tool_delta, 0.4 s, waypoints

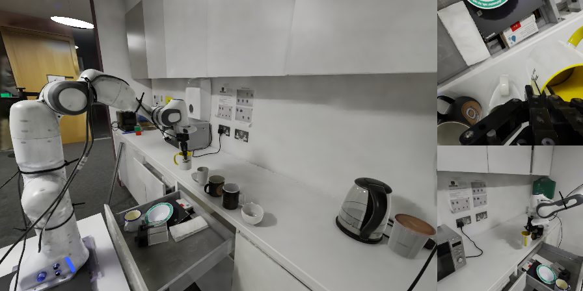R -182 407 983, 9 100 4, -23 -2 97, 5. Camera 571, 1 31 95, 100 -4 0

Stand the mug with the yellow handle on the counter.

R470537554502499502495
